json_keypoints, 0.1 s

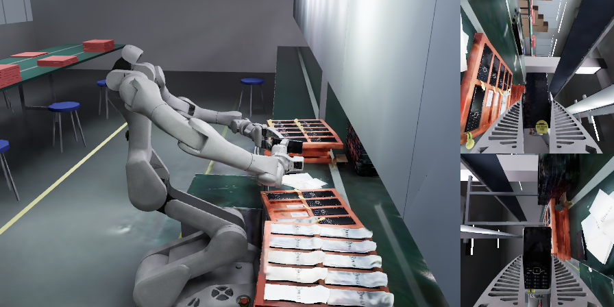R 336 -23 208, 33 94 -2, -1 -1 -100, 51. L 317 20 208, 42 -91 2, 1 2 100, 52. Base. Camera 11 -1741 815, 5 94 -34, 100 -5 0
{"right": {"points": [296.8, -136.0, 209.6, 336.3, -22.2, 243.2, 335.8, -23.2, 172.3]}, "left": {"points": [266.1, 129.1, 205.6, 317.0, 21.1, 243.6, 316.2, 19.4, 171.5]}, "base": [0.0, 0.0, 0.000]}

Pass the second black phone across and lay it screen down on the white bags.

{"right": {"points": [296.9, -136.1, 209.6, 336.3, -22.1, 250.3, 335.7, -23.3, 165.2]}, "left": {"points": [266.2, 129.3, 204.8, 317.2, 21.3, 239.7, 316.3, 19.7, 174.1]}, "base": [-0.1, 0.2, 0.000]}
